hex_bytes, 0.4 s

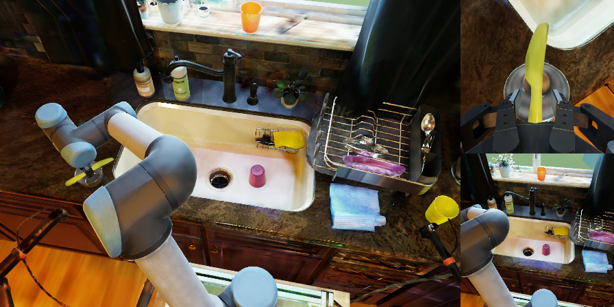R -487 1041 611, 0 100 0, 66 0 -75, 40. Camera 1118, 0 84 54, 100 0 0

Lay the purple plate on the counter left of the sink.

88B8524CC7F180081C885
